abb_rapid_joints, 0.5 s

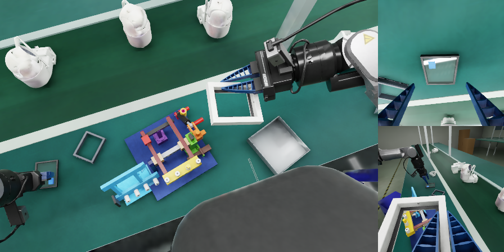R joints -20 -64 5 -96 50 -66 17, 398 -161 327, 22 92 -31, 97 -23 0, 13. L joints -18 48 0 -78 52 75 -75, 414 437 61, 26 -6 -96, 20 98 -1, 91. Camera 144 23 878, 31 -11 -94, -33 -95 0
T_ROB_R: MoveAbsJ [-20.2,-63.9,5.3,-95.6,50.4,-66.4,16.9], vmax, fine, tool0;
T_ROB_R: g_MoveTo 13.4;
T_ROB_L: MoveAbsJ [-18.4,47.9,-0.4,-78.3,52.1,74.9,-74.5], vmax, fine, tool0;
T_ROB_L: g_MoveTo 90.9;

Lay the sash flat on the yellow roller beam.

T_ROB_R: MoveAbsJ [-27.8,-68.9,11.9,-104.0,49.2,-69.9,22.5], vmax, fine, tool0;
T_ROB_R: g_MoveTo 0.0;
T_ROB_L: g_MoveTo 91.8;
